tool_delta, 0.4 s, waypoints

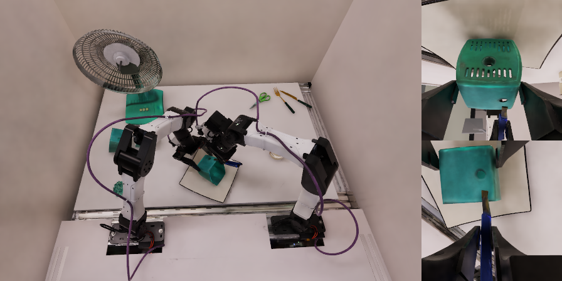R 45 817 446, -28 94 20, 60 1 80, 13. L -33 880 472, 35 90 -25, 57 1 82, 77. Camera 964, 0 84 55, 100 0 0

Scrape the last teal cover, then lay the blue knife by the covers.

R500508500498500501487 L500500500500500500477
